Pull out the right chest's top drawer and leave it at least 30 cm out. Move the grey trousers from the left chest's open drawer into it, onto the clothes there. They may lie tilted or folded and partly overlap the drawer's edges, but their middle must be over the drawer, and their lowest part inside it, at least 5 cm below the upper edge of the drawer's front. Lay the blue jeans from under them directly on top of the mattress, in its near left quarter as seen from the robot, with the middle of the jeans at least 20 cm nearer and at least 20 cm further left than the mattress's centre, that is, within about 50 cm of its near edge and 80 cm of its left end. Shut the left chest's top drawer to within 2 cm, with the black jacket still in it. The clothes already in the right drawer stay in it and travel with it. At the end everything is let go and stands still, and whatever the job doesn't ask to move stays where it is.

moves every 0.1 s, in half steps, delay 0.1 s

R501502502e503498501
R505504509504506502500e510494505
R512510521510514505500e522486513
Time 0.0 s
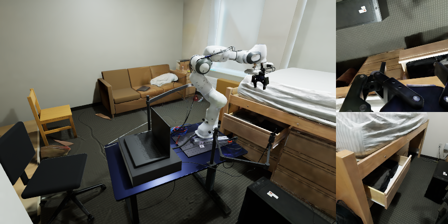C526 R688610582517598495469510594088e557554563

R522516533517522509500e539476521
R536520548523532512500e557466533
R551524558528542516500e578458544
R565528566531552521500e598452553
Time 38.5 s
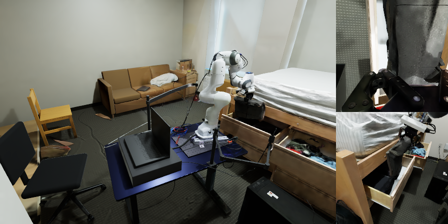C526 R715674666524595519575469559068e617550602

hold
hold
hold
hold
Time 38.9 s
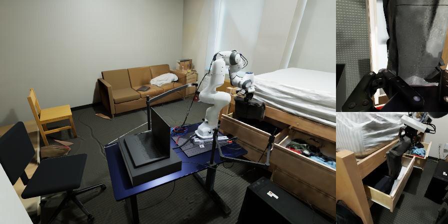C526 R715674666524595519575469559068e617550602

hold
hold
hold
hold
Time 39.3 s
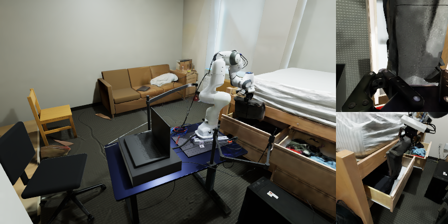C526 R715674666524595519575469559068e617550602

hold
hold
hold
hold
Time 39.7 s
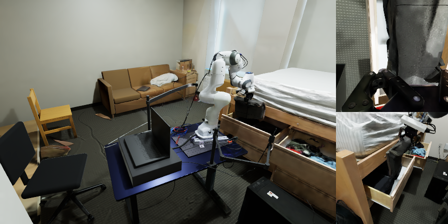C526 R715674666524595519575469559068e617550602

hold
hold
hold
hold
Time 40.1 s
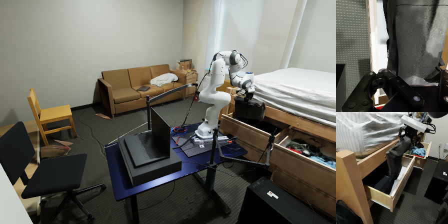C526 R715674666524595519575469559068e617550602

hold
R519500477
R538500454502502499490
R556502434
R566502423502502499490
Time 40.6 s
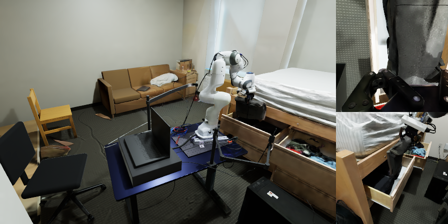C526 R718674662524595519576469558068e618550601

R568502424
R567502429502500499490
R566502435
R566504435502500499490
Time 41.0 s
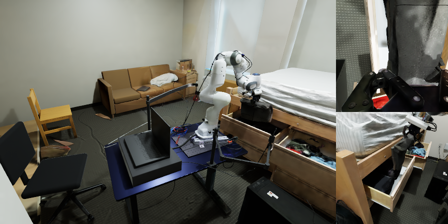C526 R728674649526595519577468556068e621550600

R566504435
R566504435500500500490
R565504433
R566504435
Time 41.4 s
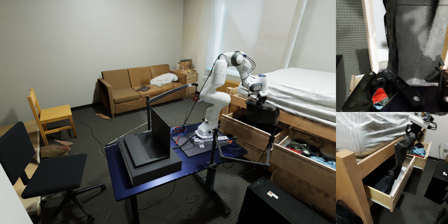C526 R738674637528594518577467554068e625552600

R566504435501498502490
R566504435501500502490
R566506435
R566506435
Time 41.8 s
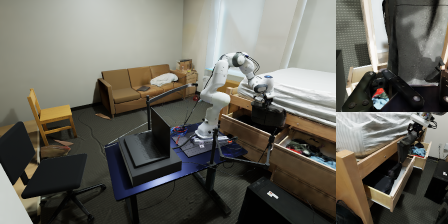C526 R747674626529594517578467552068e630554599

R568506435502498503490
R568506435504500502490
R570506434
R570506434
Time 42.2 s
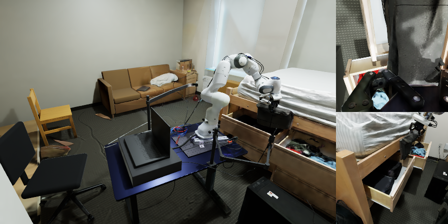C526 R755674616529594517579467551068e635556599

R571508436503498501490
R571508436
R572510438503498501490
R572510438503498501490
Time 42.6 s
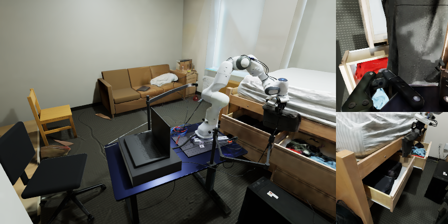C526 R764674604529594517580466550068e641559598

R575510438503500501490
R577512437
R577512437504498500490
R578514436504498500490
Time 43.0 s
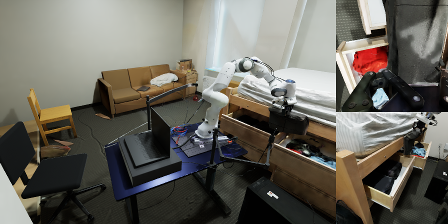C526 R774675593530594516581466548068e648564596

R578514436
R579514438503498498490
R580514440
R580516440503498498490
